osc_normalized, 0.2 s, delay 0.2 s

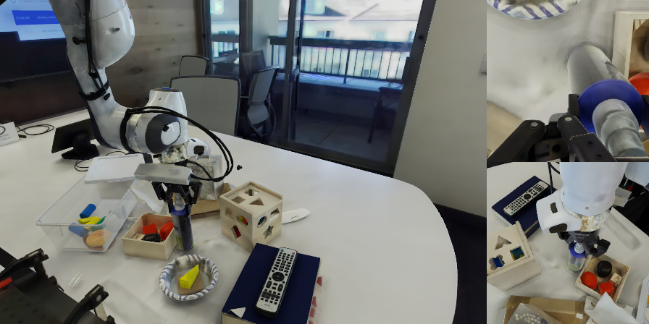R 537 -18 138, 0 0 -100, -31 95 0, 49. Camera -1 -543 642, 78 45 -44, 50 -87 -1

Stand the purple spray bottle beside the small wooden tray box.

[0.000, 0.003, 0.002, 0.000, -0.008, 0.003, 0.62]
